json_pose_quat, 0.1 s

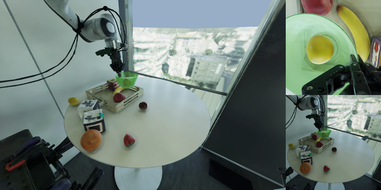R 703 154 146, -2 -18 -98, -4 98 -18, 4. Camera 240 -365 377, 72 48 -50, 57 -82 3
{"arm": {"position": [0.703, 0.154, 0.146], "rotation": [0.010, 0.018, -0.996, 0.092], "gripper": 0.004}}

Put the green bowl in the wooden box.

{"arm": {"position": [0.725, 0.163, 0.114], "rotation": [0.001, 0.009, -0.995, 0.096], "gripper": 0.000}}
